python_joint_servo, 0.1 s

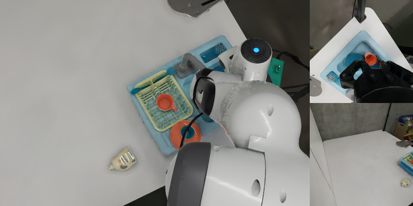R joints -32 38 -11 -118 0 155 -87, 409 -403 105, -9 -8 -99, -75 67 1, 41. Camera 284 -49 1097, 22 -11 -97, -45 -89 0
arm.servo_j([-0.552, 0.670, -0.191, -2.065, -0.005, 2.710, -1.515])
arm.gripper.move(0.041)

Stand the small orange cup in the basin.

arm.servo_j([-0.551, 0.710, -0.191, -2.036, -0.008, 2.731, -1.517])
arm.gripper.move(0.001)
